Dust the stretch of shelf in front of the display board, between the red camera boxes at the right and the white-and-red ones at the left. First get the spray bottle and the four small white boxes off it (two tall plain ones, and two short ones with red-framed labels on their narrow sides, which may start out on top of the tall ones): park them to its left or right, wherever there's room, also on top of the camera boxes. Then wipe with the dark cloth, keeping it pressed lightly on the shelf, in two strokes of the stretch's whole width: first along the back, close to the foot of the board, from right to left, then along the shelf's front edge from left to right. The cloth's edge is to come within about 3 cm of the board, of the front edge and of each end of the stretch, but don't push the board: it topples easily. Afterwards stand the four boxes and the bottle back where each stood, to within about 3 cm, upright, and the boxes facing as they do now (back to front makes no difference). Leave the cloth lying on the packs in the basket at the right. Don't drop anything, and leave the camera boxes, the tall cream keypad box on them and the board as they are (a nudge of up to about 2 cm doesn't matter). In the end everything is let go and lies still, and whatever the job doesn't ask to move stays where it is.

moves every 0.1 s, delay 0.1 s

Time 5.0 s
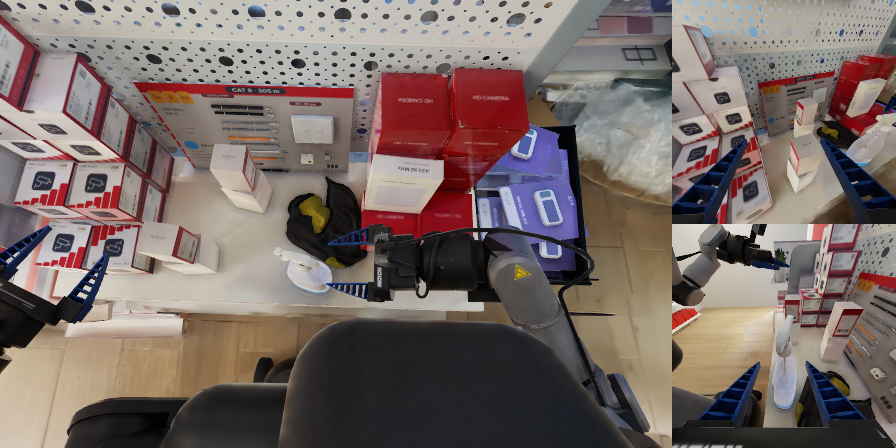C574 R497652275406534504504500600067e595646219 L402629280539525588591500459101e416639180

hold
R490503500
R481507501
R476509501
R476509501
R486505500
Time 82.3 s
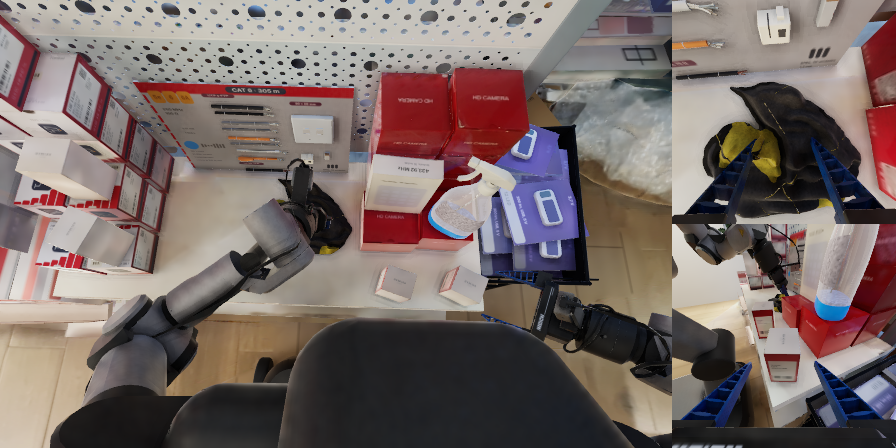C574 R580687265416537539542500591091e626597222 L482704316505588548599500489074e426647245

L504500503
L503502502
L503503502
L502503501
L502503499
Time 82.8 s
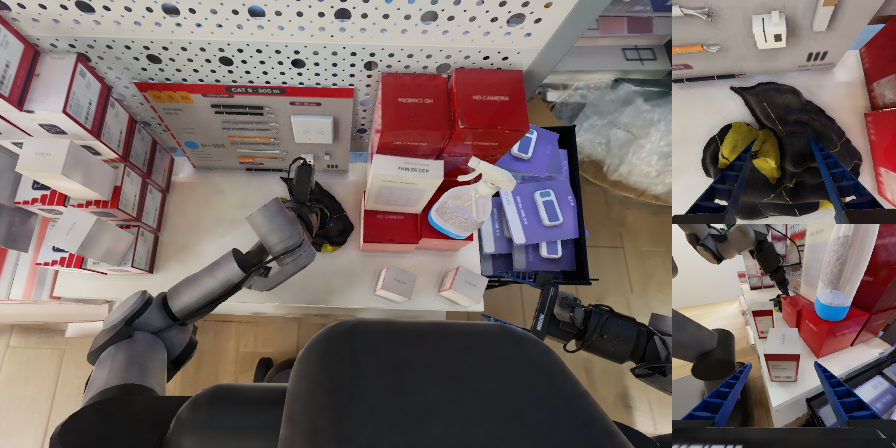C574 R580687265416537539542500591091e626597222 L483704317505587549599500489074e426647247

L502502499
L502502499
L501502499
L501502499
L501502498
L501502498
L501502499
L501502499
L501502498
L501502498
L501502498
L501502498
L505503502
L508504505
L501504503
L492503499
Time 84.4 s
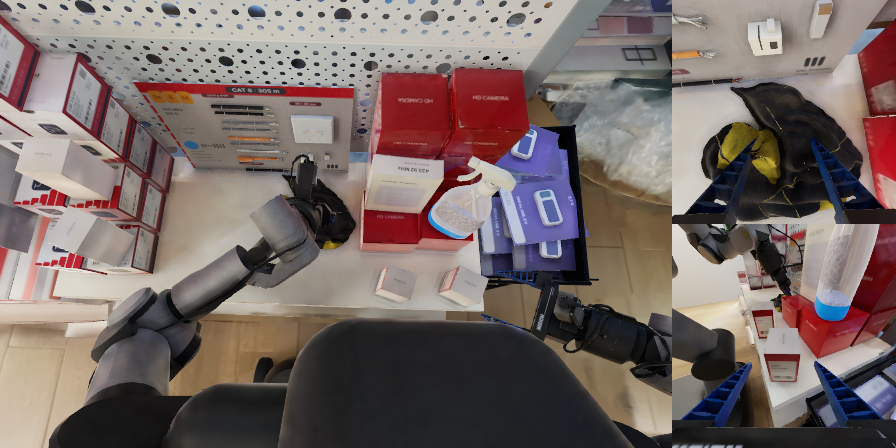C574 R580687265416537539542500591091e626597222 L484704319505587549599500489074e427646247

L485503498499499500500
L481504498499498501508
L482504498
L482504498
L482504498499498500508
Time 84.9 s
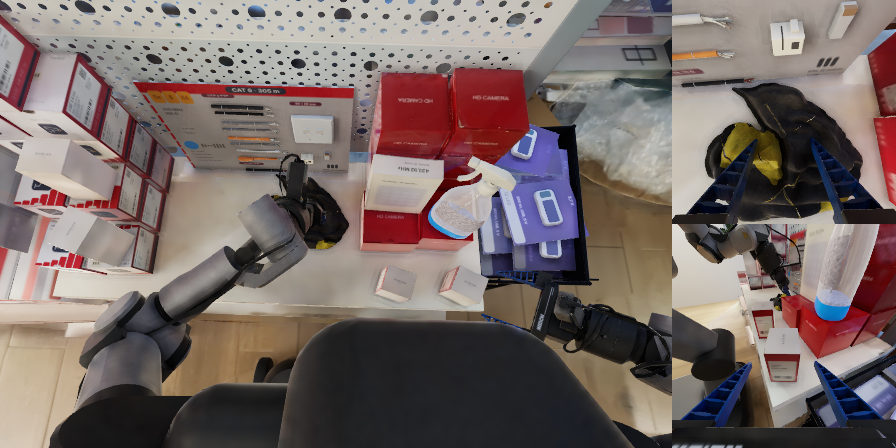C574 R580687265416537539542500591091e626597222 L478704319506587549599500489071e423645246

L482504498
L482504497
L481504497498499501495
L481504498498499501495
L482504498499498501495
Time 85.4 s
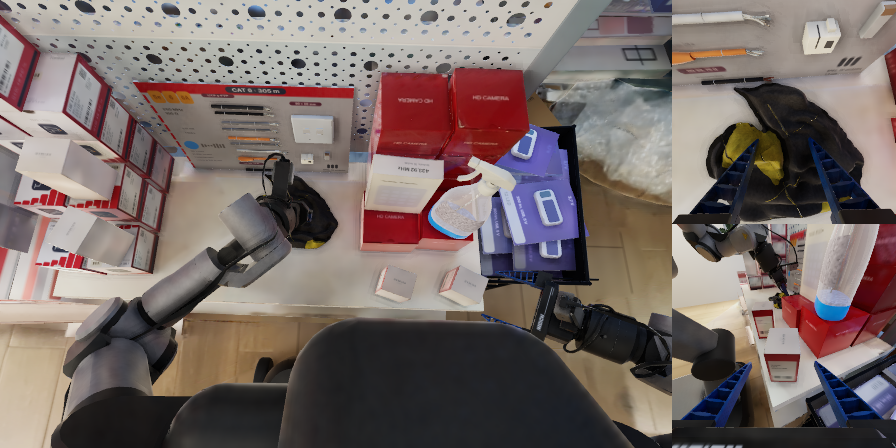C574 R580687265416537539542500591091e626597222 L471704320505587549600499491067e418644244

L481504498499498501495
L482504497499499500495
L481504497499499501495
L481504497499499501495
L482504497498499501495
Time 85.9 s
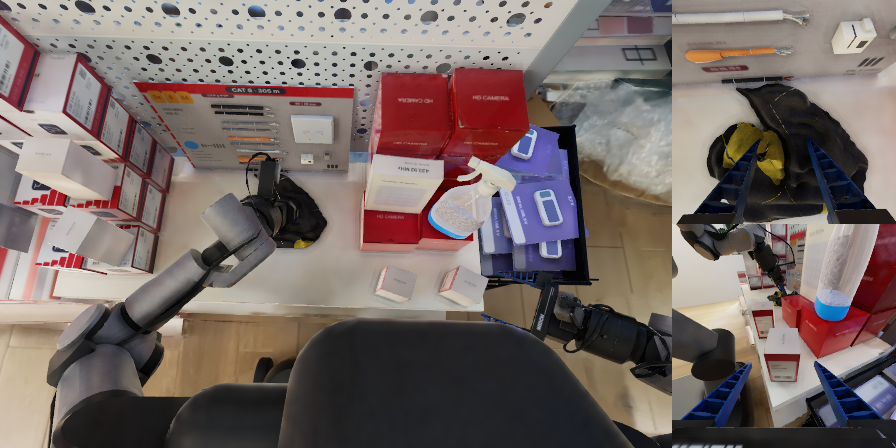C574 R580687265416537539542500591091e626597222 L464704320505587550600499492062e413642242

L481504498498498501495
L481504498499498501508
L480505498
L481505497
L481504497
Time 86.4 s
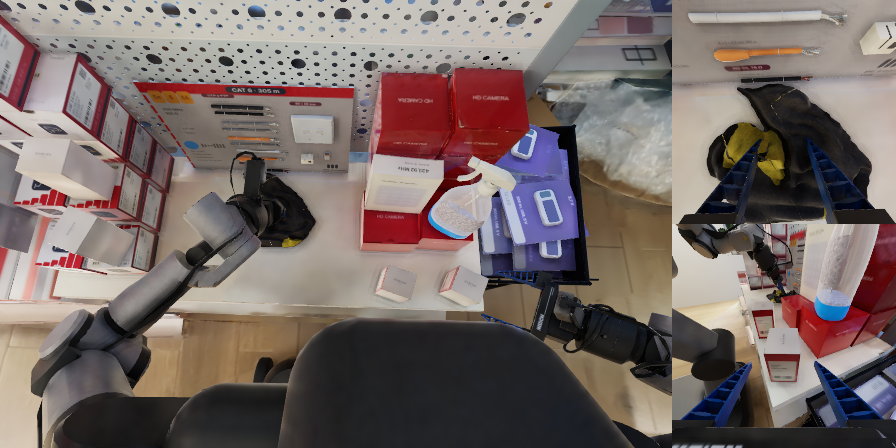C574 R580687265416537539542500591091e626597222 L456704321504587550600499493060e409640240

L481504497498498500500
L481505497
L480505497
L480505497
L480505497499498501500
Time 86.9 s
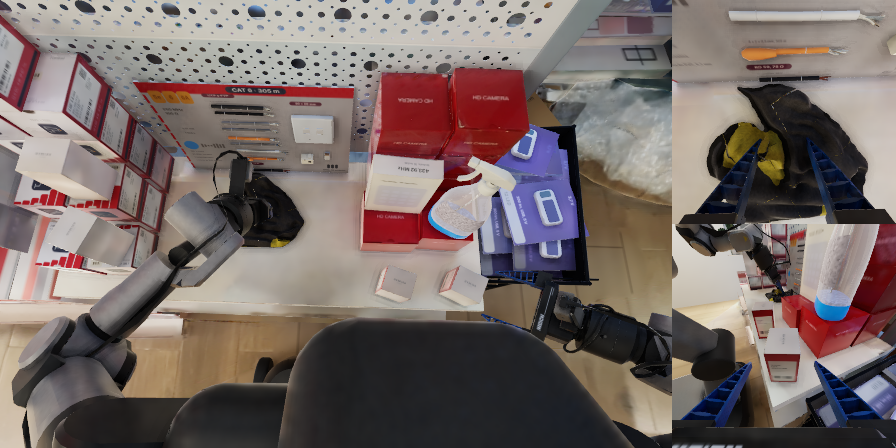C574 R580687265416537539542500591091e626597222 L449704321504587549600499494060e405637237

L481505497
L481505496
L480505496
L480505497498498501500
L480505497498498501500
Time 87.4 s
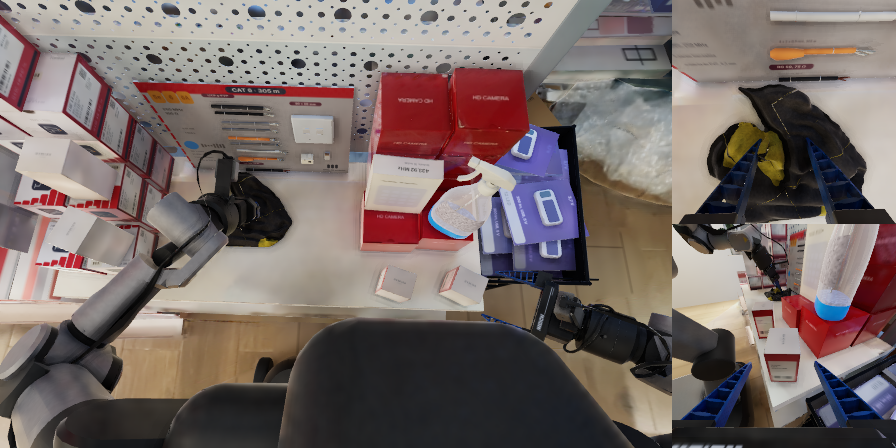C574 R580687265416537539542500591091e626597222 L442704321503587550600499495060e401635235

L480505496
L481505496
L483505496499498501500
L487505496
L487505496
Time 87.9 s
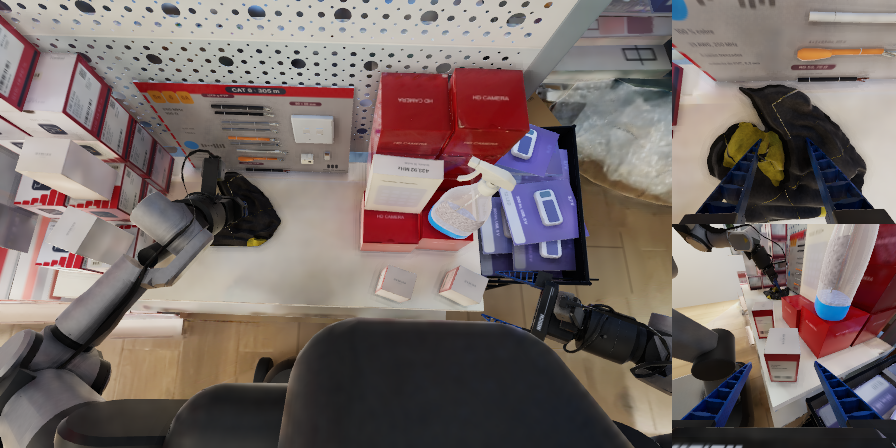C574 R580687265416537539542500591091e626597222 L435704322503587550600499496060e398633234

L486505496
L486505496
L487505496
L488505496
L489505496498498501500
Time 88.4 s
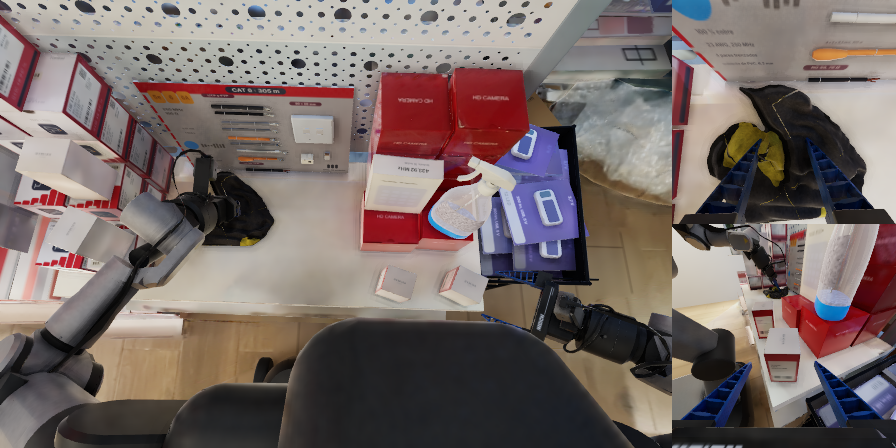C574 R580687265416537539542500591091e626597222 L431704322502586550600499497060e397631233

L490505496
L490505496
L490505496
L491505495
L491505495
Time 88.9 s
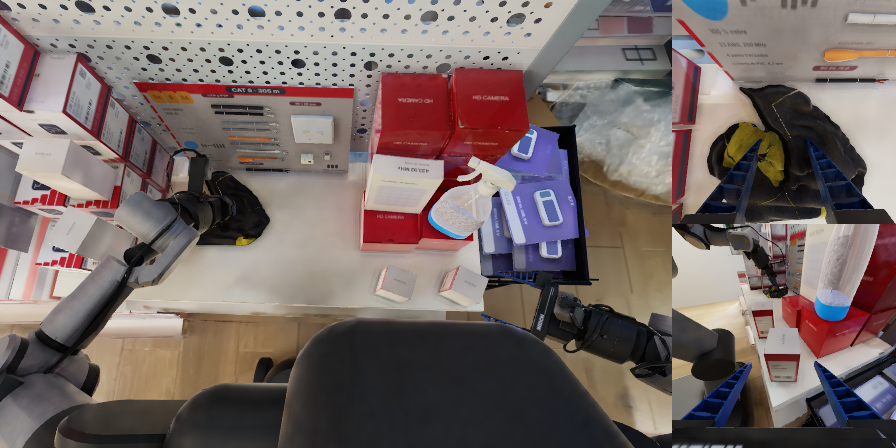C574 R580687265416537539542500591091e626597222 L428704322502587550600499498060e396630232

L491505495
L491505496
L491505496
L492505496
L492505495
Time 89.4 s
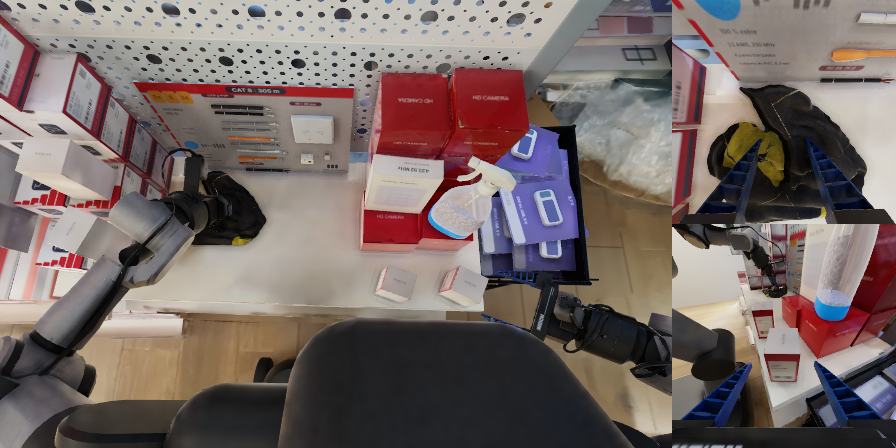C574 R580687265416537539542500591091e626597222 L426704322502587550600499498060e395629232

L491505495
L491505496
L492505496
L493505495
L494505495
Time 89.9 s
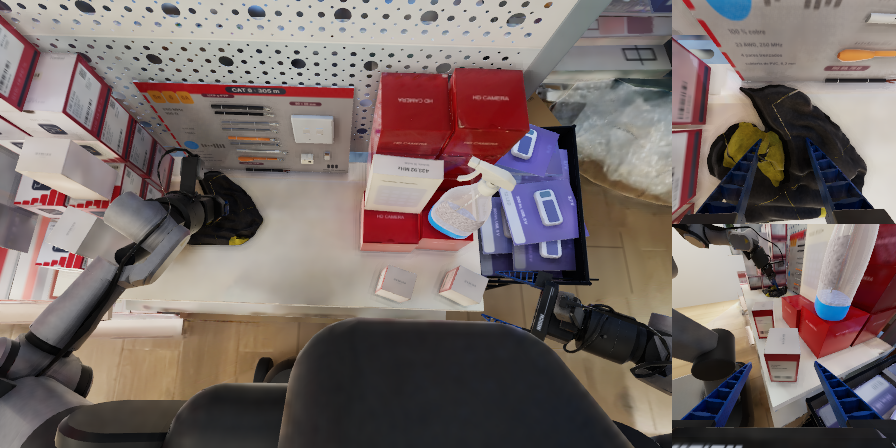C574 R580687265416537539542500591091e626597222 L424704323502587550600499498060e395629231

L496505495
L496505495
L496505496
L496504496
L497504496
L497505496
L497505496
L497504496
L497504496
L497504496
L497504496
L496504490
L496504484
L497505480499501500500
L499505480
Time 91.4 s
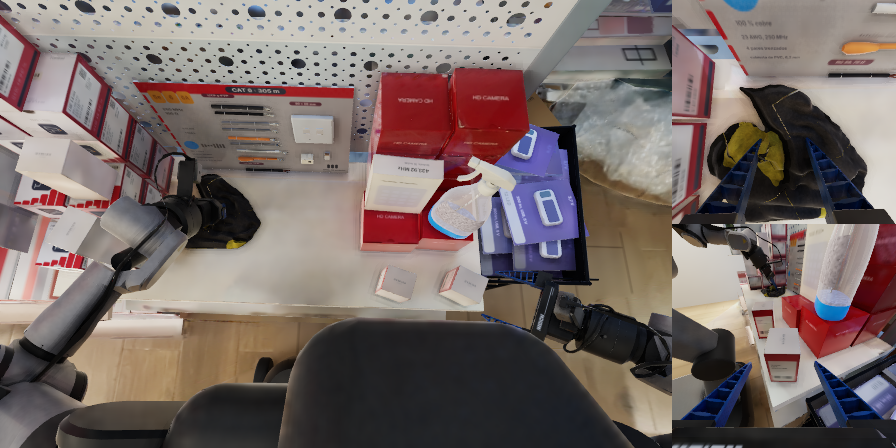C574 R580687265416537539542500591091e626597222 L423704320501587550600500498060e393628229

L498505480498502500500
L499505484
L499505483
L499505481498501500500
L499505480498502500500
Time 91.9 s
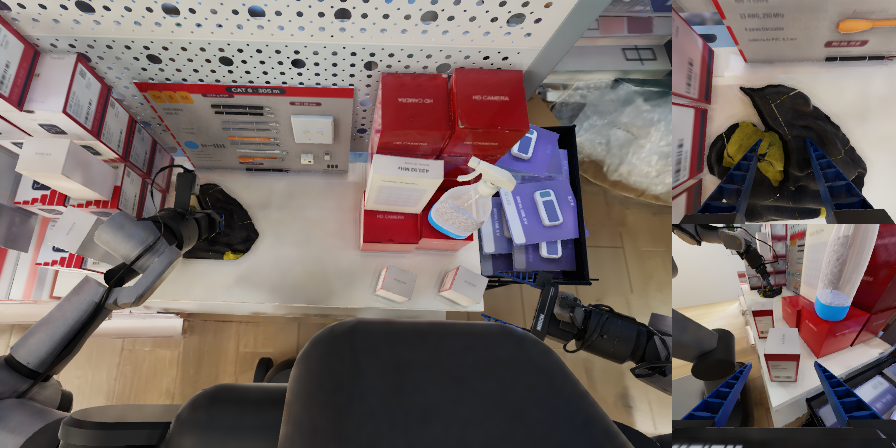C574 R580687265416537539542500591091e626597222 L422704313503587550600500495060e391625224

L498505480
L499505479499502500500
L499505483
L498505483498502500500
L498505481498503500500
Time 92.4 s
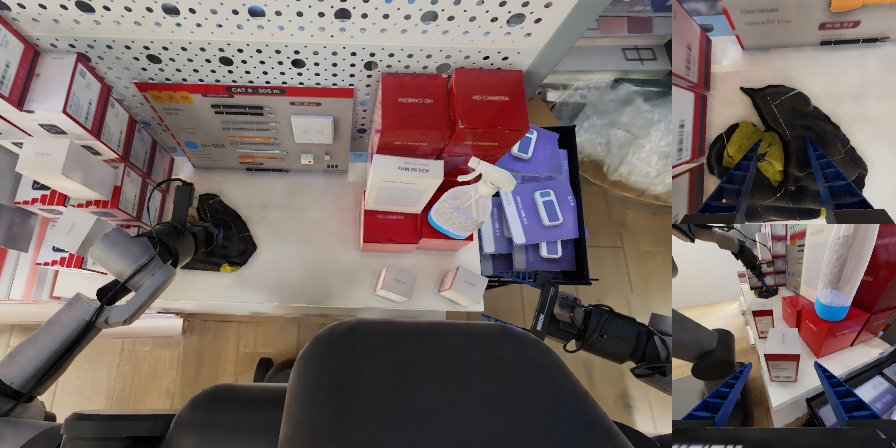C574 R580687265416537539542500591091e626597222 L422704306505586550600500490060e388622218

L498505479498505500500
L498505479498506500500
L498505479498507500500
L498505479498508500500
L498505483498506500500
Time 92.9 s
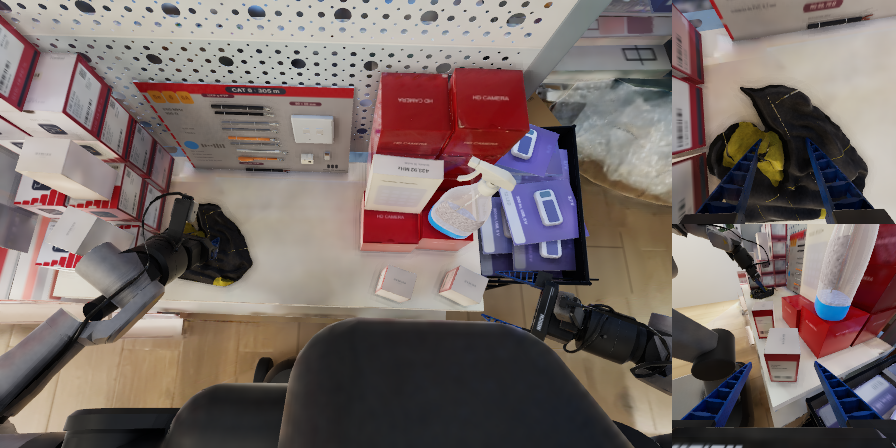C574 R580687265416537539542500591091e626597222 L422704299510586550598500479060e385616214

L498505483498506500500
L498505480498508500500
L498505482497506500500
L500505484497505500500
L502505484498507500500
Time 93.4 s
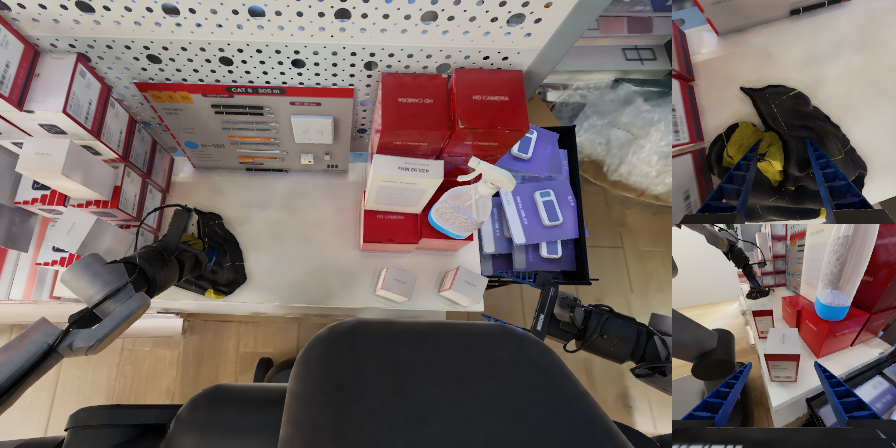C574 R580687265416537539542500591091e626597222 L421704294516586548595500467060e383609212

L506505485498506500500
L509505488498504500500
L513505491498504500500
L516505492498503500500
L518505494498503499500
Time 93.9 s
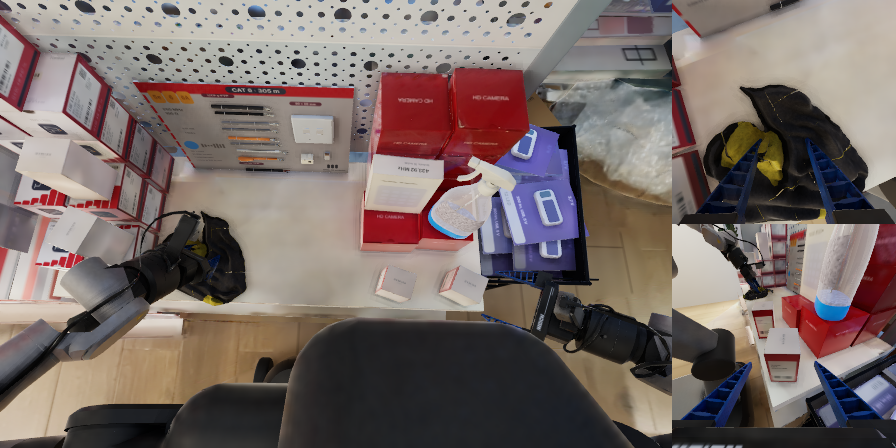C574 R580687265416537539542500591091e626597222 L425704291519587546591502458060e382607213

L519504494498502499500
L519504494499502499500e504513498
L520504494499503498500
L519504495498503499500
L518504495498502499500
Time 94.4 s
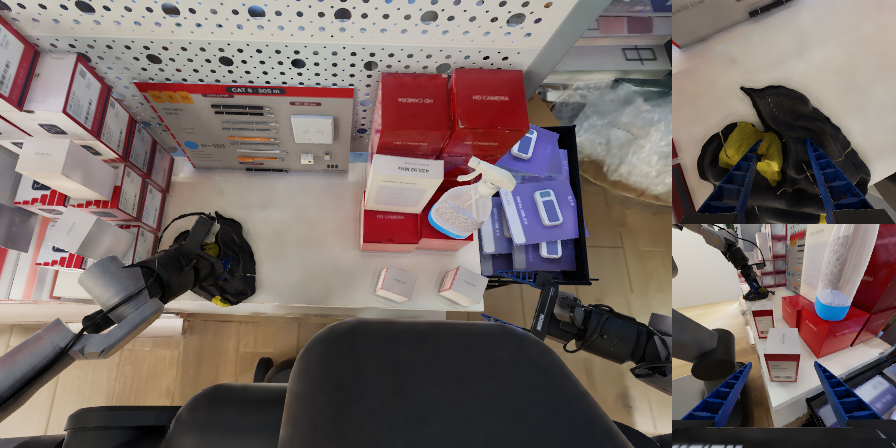C574 R580687265416537539542500591091e626597222 L431704291521587545589502454060e384611213

L518504495499502498500
L518504494498503499500
L519504494498503499500
L519504495498503499500
L519504495498503499500
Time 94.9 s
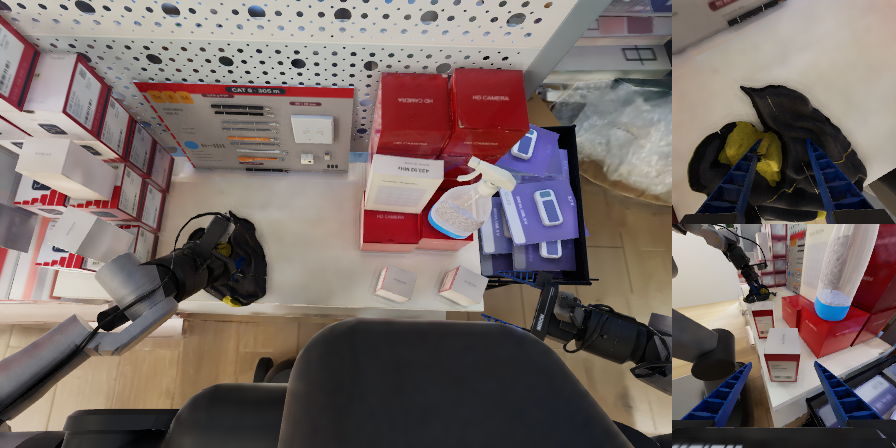C574 R580687265416537539542500591091e626597222 L439704291523587544587502450060e385616215

L519504494499503499500
L519504494499503499500
L517504495498503499500
L517503495498503499500
L518503495498503499500
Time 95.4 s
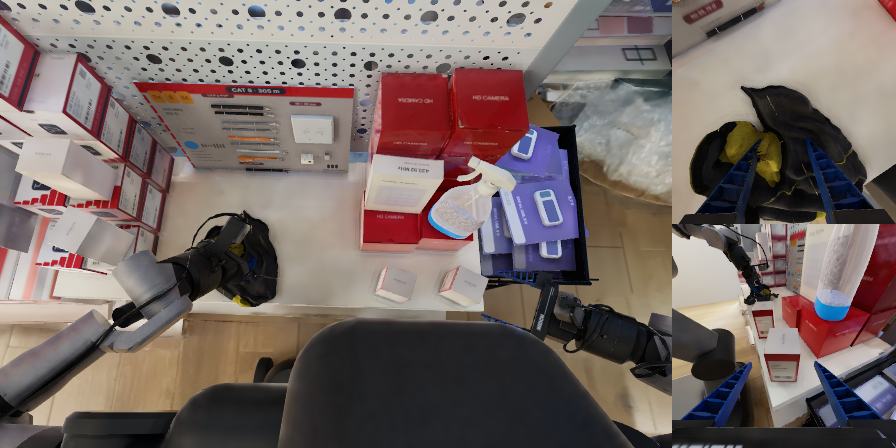C574 R580687265416537539542500591091e626597222 L447704291525587542584502446060e387620217

L519504495499503499500
L519504495499503499500
L518503495498503499500
L518503495498503499500
L518503495499503499500
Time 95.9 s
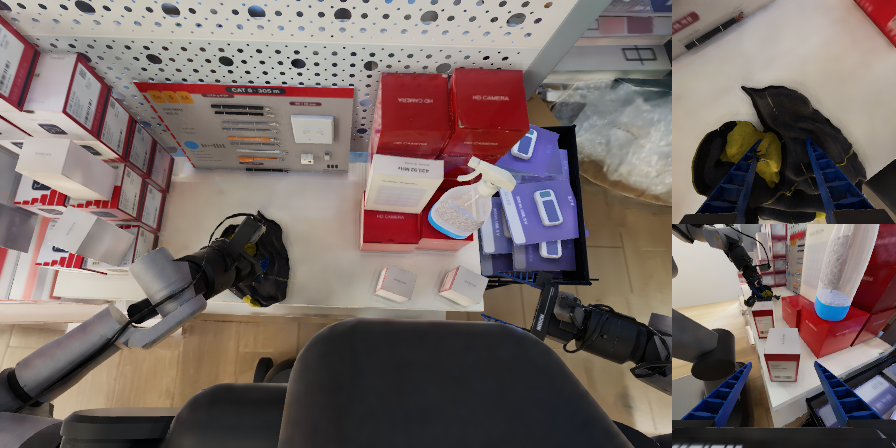C574 R580687265416537539542500591091e626597222 L454704291528587541582501442060e390624220

L517503495499503499500
L517503495498503500500
L518503496498503500500
L519503496499503499500
L517503496499503499500
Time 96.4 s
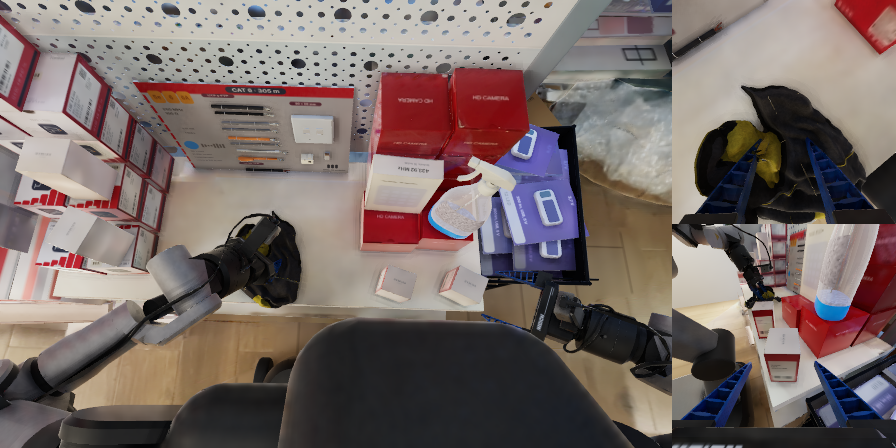C574 R580687265416537539542500591091e626597222 L461704290529587539579501439060e393629223

L517503496499503500500
L517503496499503500500
L518503496498503499500
L516503496498503499500
L515503497499503500500
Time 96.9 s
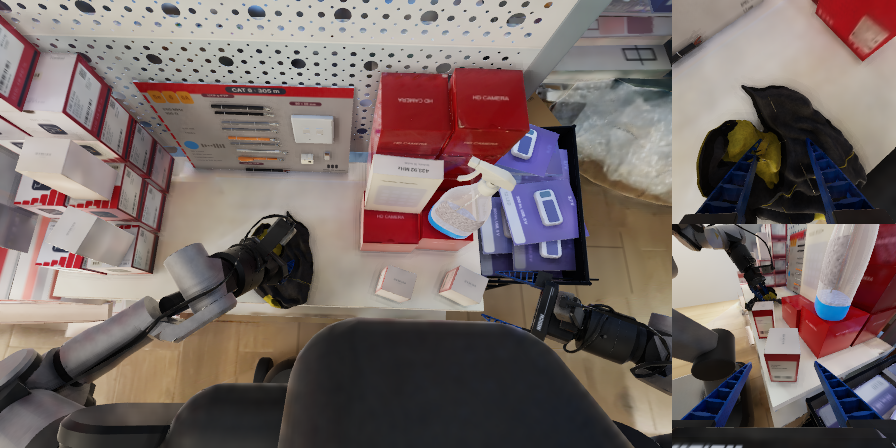C574 R580687265416537539542500591091e626597222 L469705290532587538576501435060e396633226

L516503497499503500500
L517503497499503500500
L516503497499503500500
L516502497499503500500
L516502497499503500500
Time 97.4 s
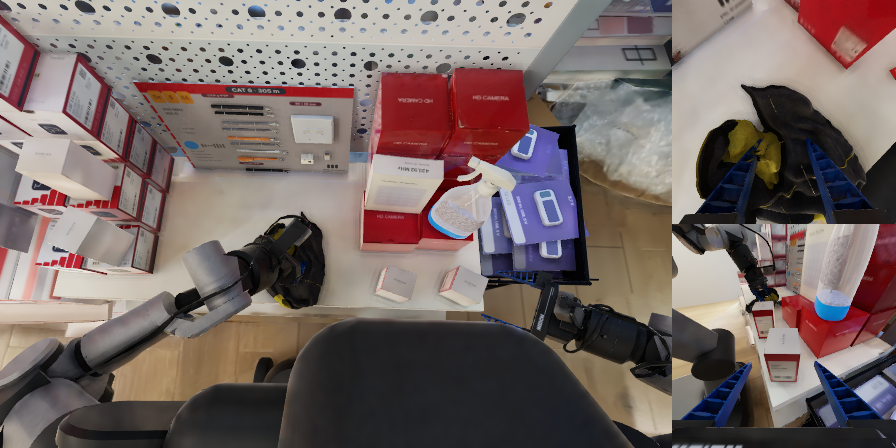C574 R580687265416537539542500591091e626597222 L476705290533587536573501431060e400636229

L516502498499503500500
L515503498499503500500
L513503498499503500500
L512502498499503500500
L511502498
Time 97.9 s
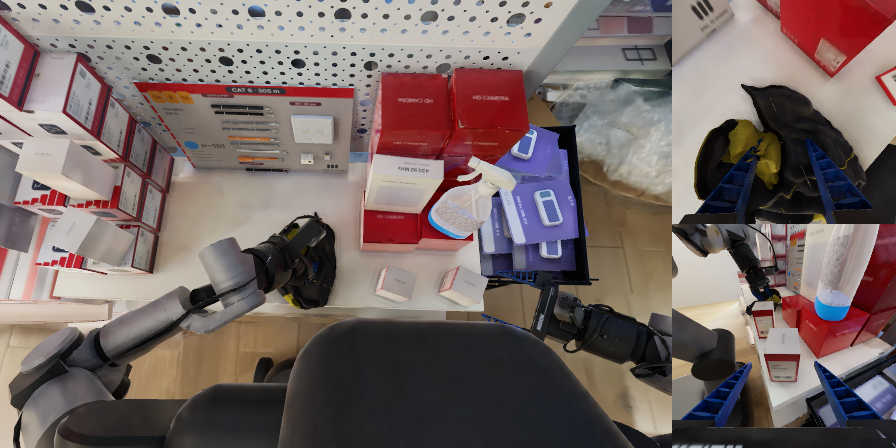C574 R580687265416537539542500591091e626597222 L483705290535587534569501428060e404639232

L511502498499502500500
L509502498
L508502498500502500500
L508502498
L507502498
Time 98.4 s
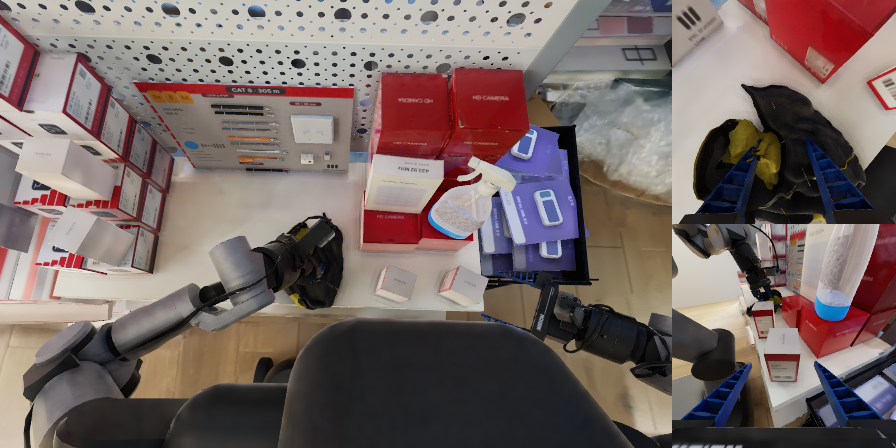C574 R580687265416537539542500591091e626597222 L488705290536587533567501426060e407641234

L506502498499502500500
L506502499
L506502499
L505502498
L504502498
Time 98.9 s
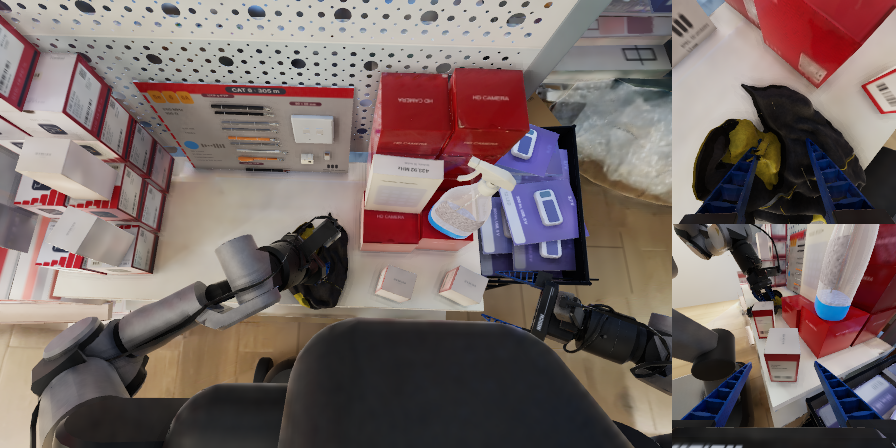C574 R580687265416537539542500591091e626597222 L490705290536587533566501425060e409642236

L505502498499501500500
L505502498
L505502498
L505502498499502500500
L505502498
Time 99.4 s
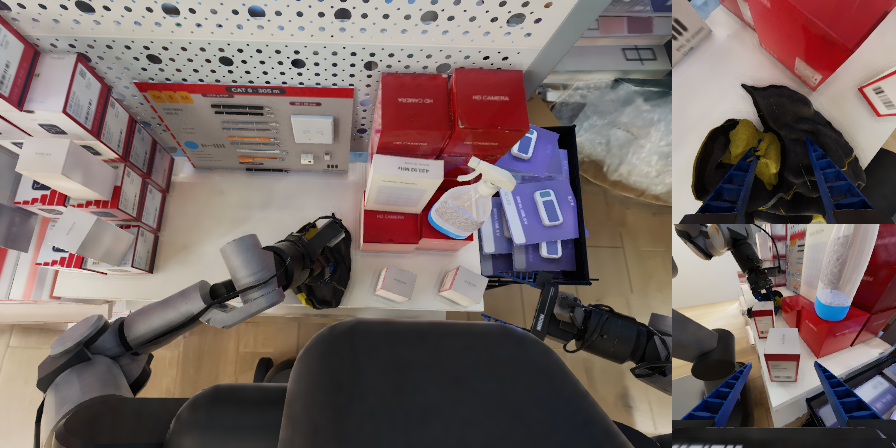C574 R580687265416537539542500591091e626597222 L492705289537587532565500424060e410642237

L505502499
L505502498
L503502498e499497505
L502502498e498496505
L500502499
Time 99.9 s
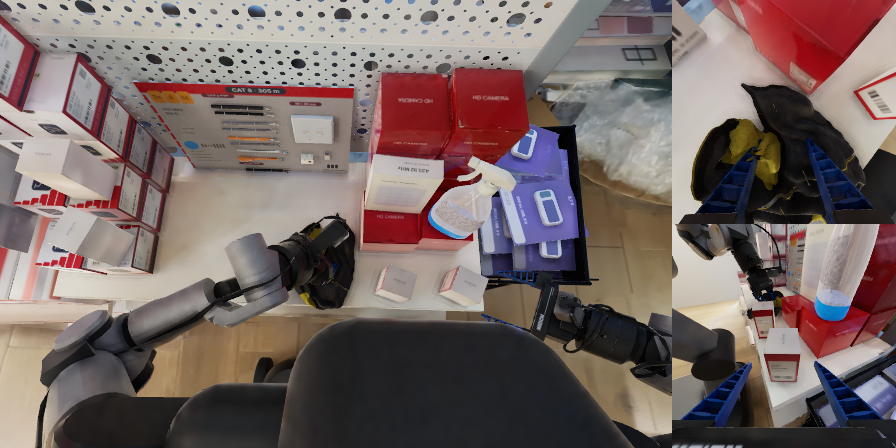C574 R580687265416537539542500591091e626597222 L494705289537587531564500423060e411642238

L500502499
L499502499
L499502499
L499502499
L499502499
L499502499
L499502499
L499502499
L499502499
L499502499
L499502499
L499499499500501500514
L499496499500501500508
L498491500500500500509
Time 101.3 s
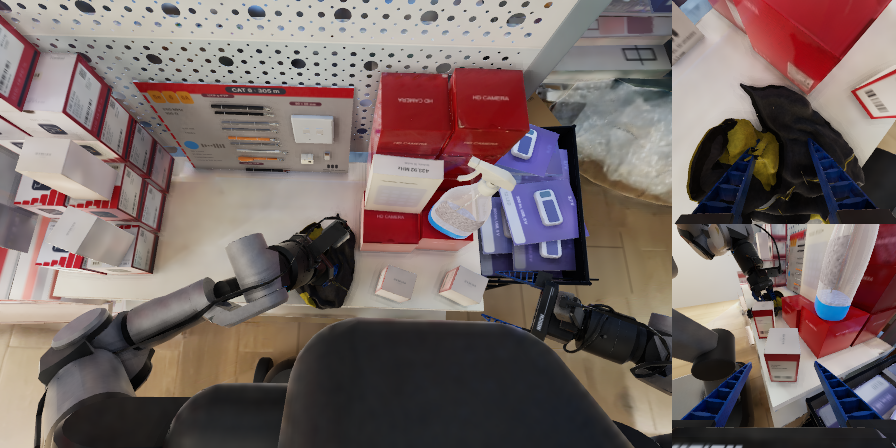C574 R580687265416537539542500591091e626597222 L494705289538587531564500423067e411642239

L499487502500500500505
L501484504
L502483505
L502484504502500500527
L501483504502500500527e495489513
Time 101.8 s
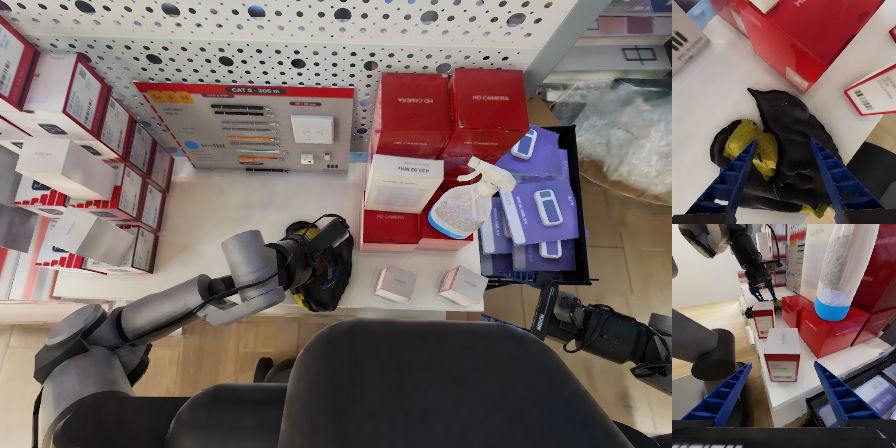C574 R580687265416537539542500591091e626597222 L494700288537588530564499423079e410640241

L501488504501500499515e494489511
L501494504
L502498503
L502498503
L502497502
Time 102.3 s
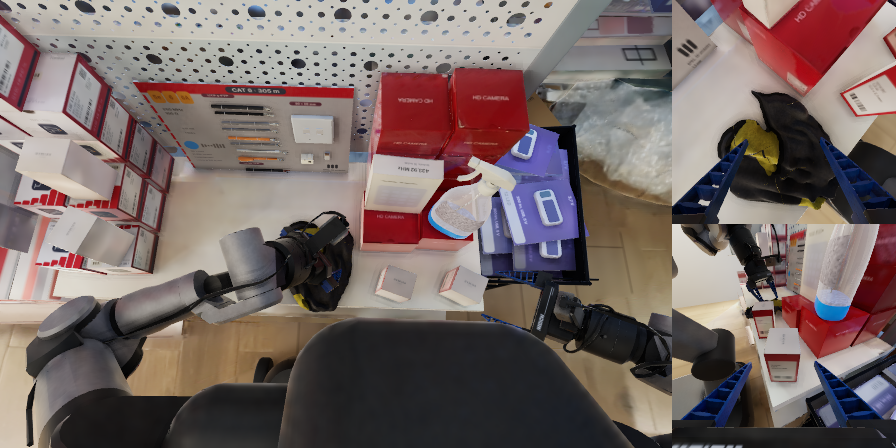C574 R580687265416537539542500591091e626597222 L493697288537588530564500423100e409638244

L502498502
L501498502
hold
hold
hold
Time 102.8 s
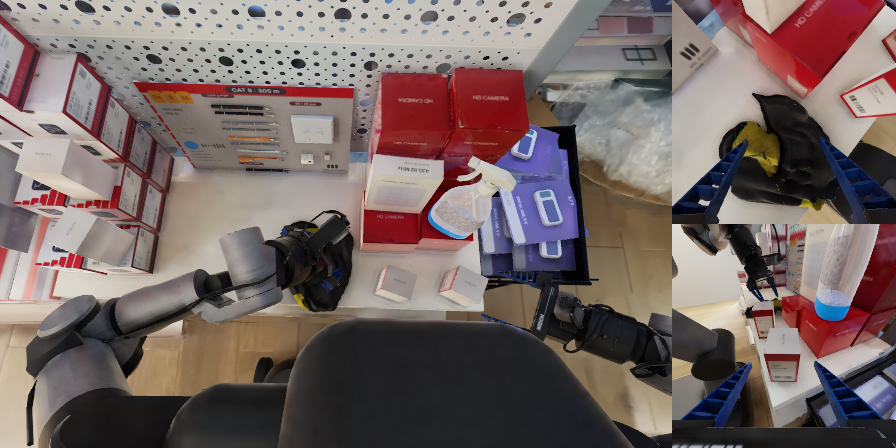C574 R580687265416537539542500591091e626597222 L494696289537588531564500423100e408637244

hold
L499499501e499500499
L495497506501498499500e497500496
L488495512501496498500e493498493
L480492517501495498500e490496490
L473488523502494497500e487495487
L466485527503492497500e485493484
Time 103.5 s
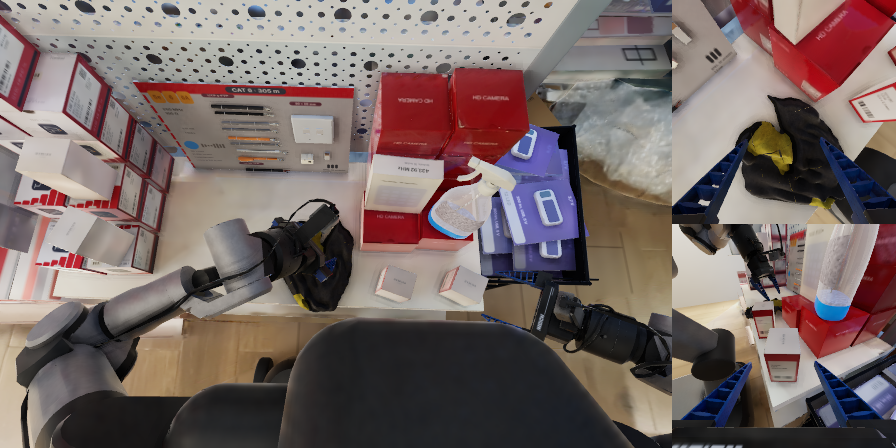C574 R580687265416537539542500591091e626597222 L489692295539586534567499426100e406636241

L458482530505491497500e483491482
L453477532506491497500e481489480
L446472532507491498500e481487479
L441466533509491498500e481485477
L437461531511491499500e481482476
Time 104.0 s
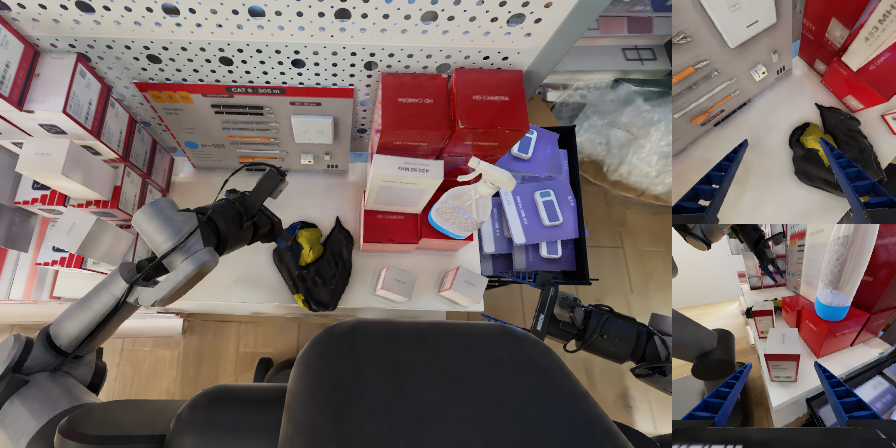C574 R580687265416537539542500591091e626597222 L467679312538578549577502436100e397631232

L435456529512491501500e482480477
L436450525513492502500e483478478
L438445522514494503500e484477479
L442442517514495505500e486476480
L447440514514495506500e488475482
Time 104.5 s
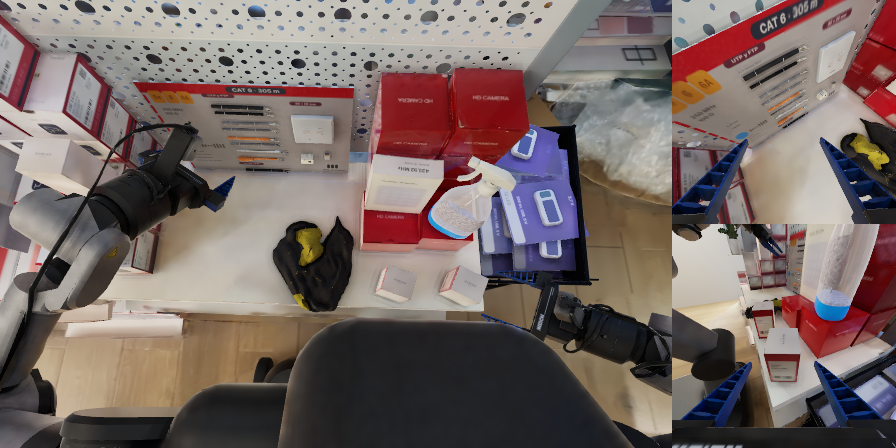C574 R580687265416537539542500591091e626597222 L436653326530564570584517448100e388620221

L455439510514497506500e489475483
L462439507514499506500e491476485
L469442504513499507500e493478487
L476448502511499506500e495480490
L484455501509501506500e496482492
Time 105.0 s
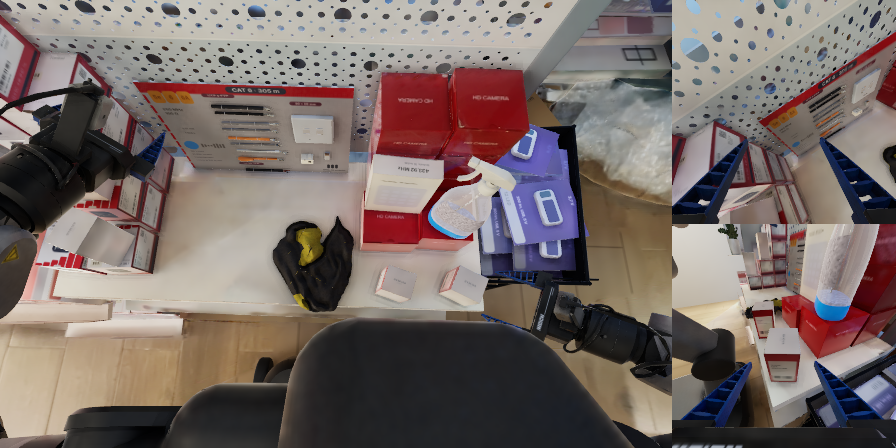C574 R580687265416537539542500591091e626597222 L417622331522547586583537458100e383609213

L488464500507501505500e497485494
L492473500506500504500e498489495
L495485500503500502500e499494497
L498496499e500498499
hold
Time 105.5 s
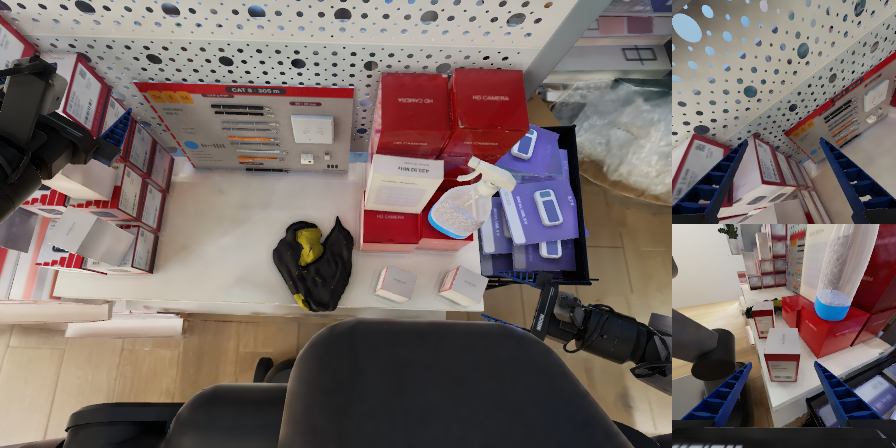C574 R580687265416537539542500591091e626597222 L413607331521539590580547462100e382603210

hold
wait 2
L476515490494493493500e502506489
L429545463483477475500e509516466
L398564432477465462500e516520446
L417550432482471469500e517513452
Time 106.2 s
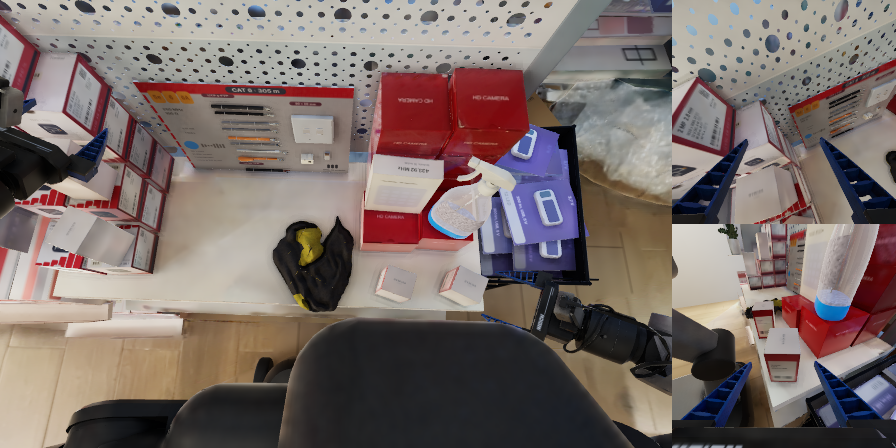C574 R580687265416537539542500591091e626597222 L395619321513550586594520474100e383606204

L463521465493486487500e509504477
L492503493499497498500
hold
hold
hold
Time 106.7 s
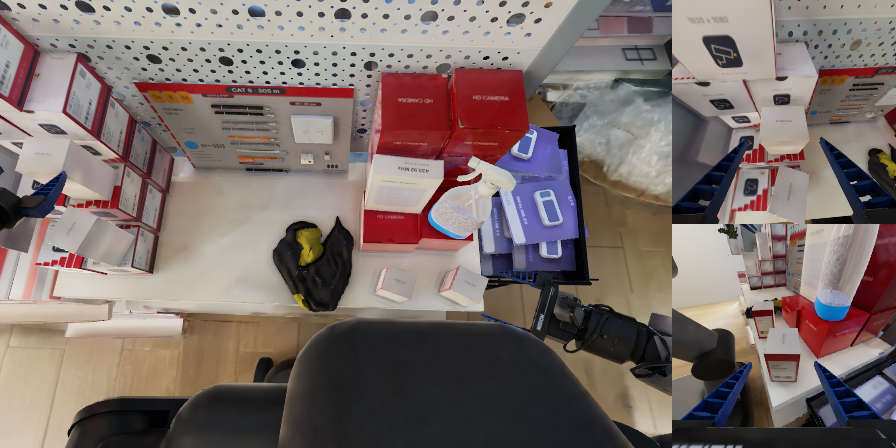C574 R580687265416537539542500591092e626597222 L379628309507557582600500491100e386609193

hold
L501504503
L501508506
L500509509
L500509509
L501509509
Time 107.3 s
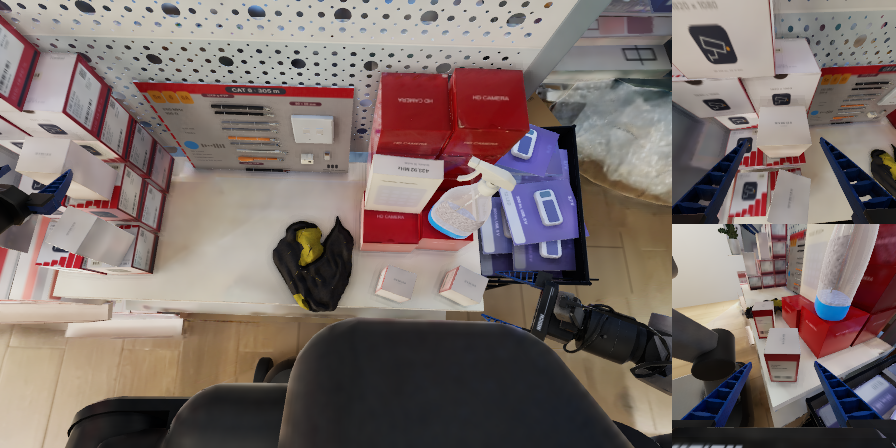C574 R580687265416537539542500591092e626597222 L379631311507558581600500491100e386609194

L501509510
L500508510
L500508510
L501508510
L501507510
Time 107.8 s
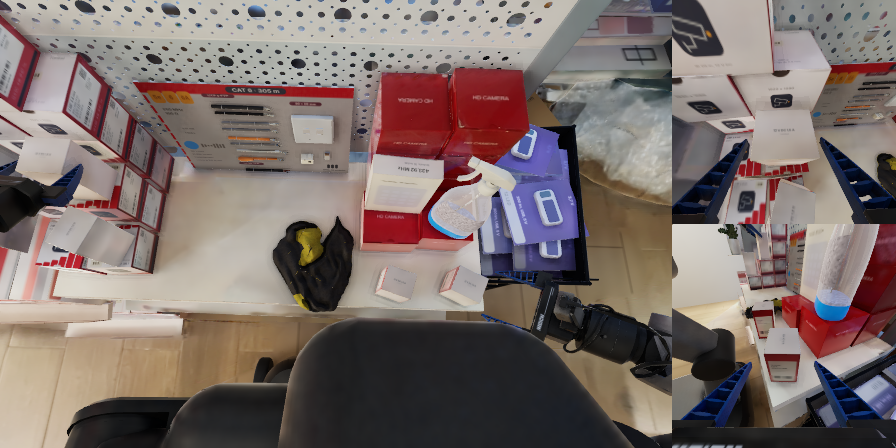C574 R580687265416537539542500591092e626597222 L380636316507558581600500491100e385610198

L501504507
L500504506
L500504507
L500504507
L500502504
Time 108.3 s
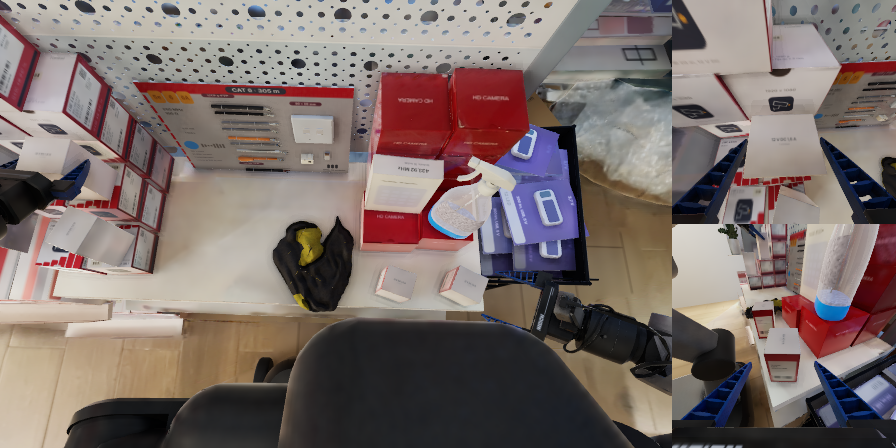C574 R580687265416537539542500591092e626597222 L380638319507558581600500491100e385610200

hold
L500500501500500500460
L500500501500500500460
L500500501500500500466
L500500500500499500480
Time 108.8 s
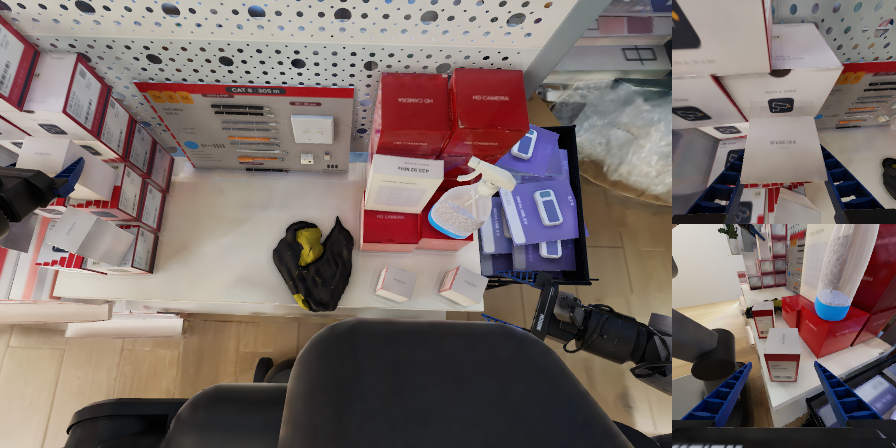C574 R580687265416537539542500591092e626597222 L380638320507558581600500491072e385610201

L500500500500499500482
L501500500500500500482
L500500500500500500482
L500495500
L500490500
L500486500
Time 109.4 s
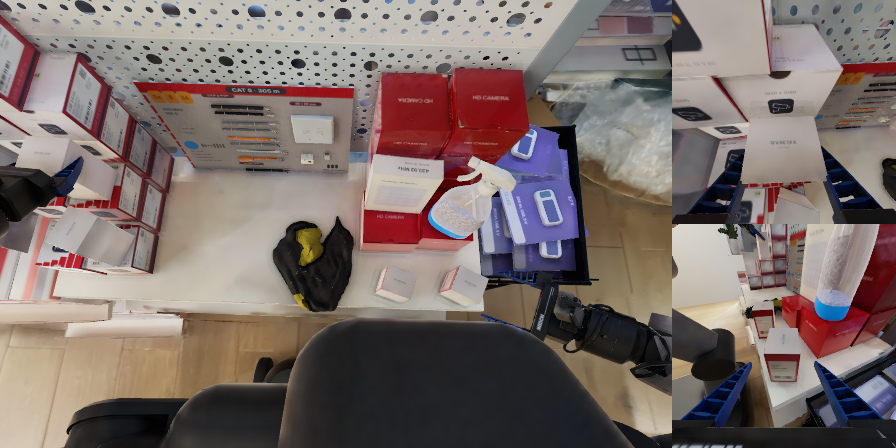C574 R580687265416537539542500591092e626597222 L380637320507558581600500491071e385610201

L500487500
L500487500
L500487500
L500492500
L500497500
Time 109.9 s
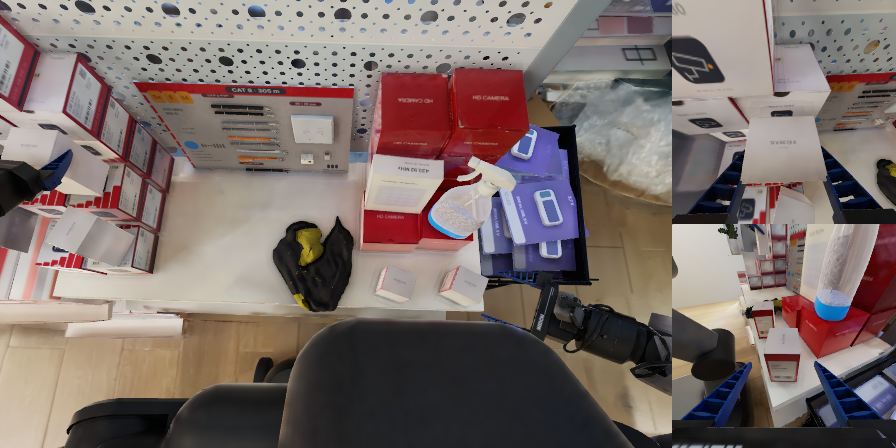C574 R580687265416537539542500591092e626597222 L380631320507558581600500491071e384608202

hold
hold
L510501499500501499490e502506500
L532504495498502497490e505518503
L552505492496502495490e509532508
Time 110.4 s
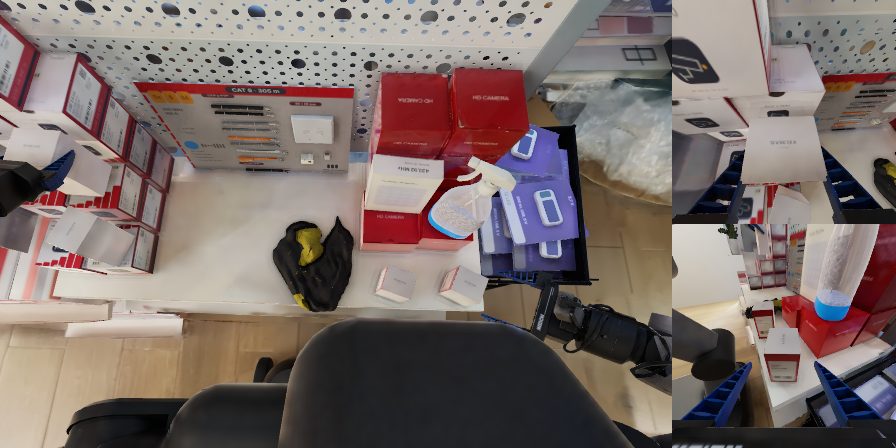C574 R580687265416537539542500591092e626597222 L386632318509559580600498491071e385611203

L559501491497501495490e513538513
L551496493500499497490e514535514
L533495496e510524511
L514496499e505510505
L503498501
